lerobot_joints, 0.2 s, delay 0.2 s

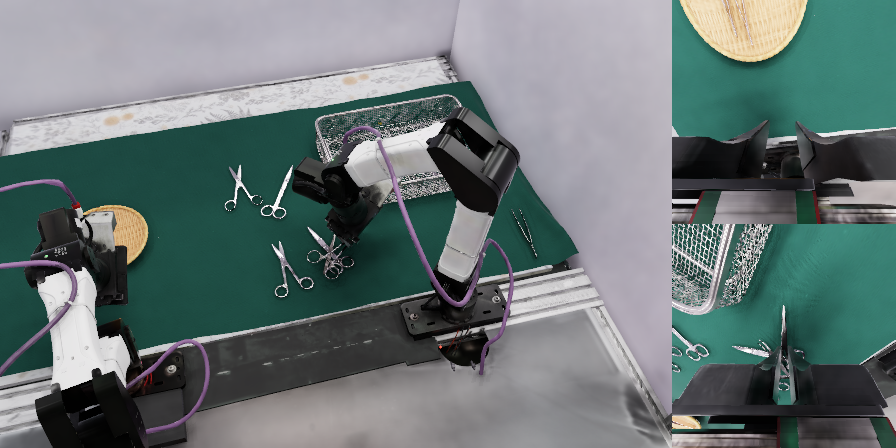R joints 47 88 49 -51 23 103, 196 -147 34, 30 -28 -91, -81 -58 -9, 10. L joints 10 33 29 -57 8 15, 135 312 77, 50 -6 -87, -13 -99 0, 43. Camera -510 49 1008, 60 -14 -78, -23 -97 0
{"right_j1.pos": 47.1, "right_j2.pos": 88.3, "right_j3.pos": 49.2, "right_j4.pos": -50.9, "right_j5.pos": 23.2, "right_j6.pos": 102.5, "right_grip.pos": 12, "left_j1.pos": 9.6, "left_j2.pos": 33.1, "left_j3.pos": 29.2, "left_j4.pos": -57.4, "left_j5.pos": 8.1, "left_j6.pos": 15.3, "left_grip.pos": 48}

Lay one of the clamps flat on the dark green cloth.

{"right_j1.pos": 47.1, "right_j2.pos": 84.2, "right_j3.pos": 52.6, "right_j4.pos": -52.6, "right_j5.pos": 23.4, "right_j6.pos": 102.5, "right_grip.pos": 0, "left_j1.pos": 9.6, "left_j2.pos": 33.1, "left_j3.pos": 29.2, "left_j4.pos": -57.4, "left_j5.pos": 8.1, "left_j6.pos": 15.3, "left_grip.pos": 48}
